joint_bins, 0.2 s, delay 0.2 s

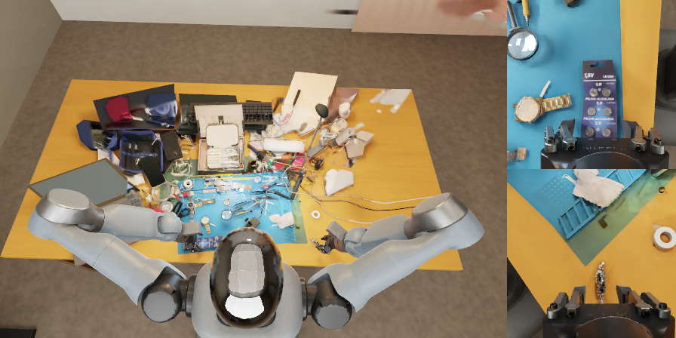R joints -101 -42 7 129 77 3 6, 250 -302 37, 19 24 -95, 79 -62 0, 42. L joints 118 34 -38 -129 -54 22 5, 242 210 14, 4 -26 -97, -99 -12 -1, 65. Camera -50 -6 1313, 45 0 -89, 3 -100 1

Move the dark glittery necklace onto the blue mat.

119 130 135 124 127 127 129 80 128 128 128 128 128 128 128 164
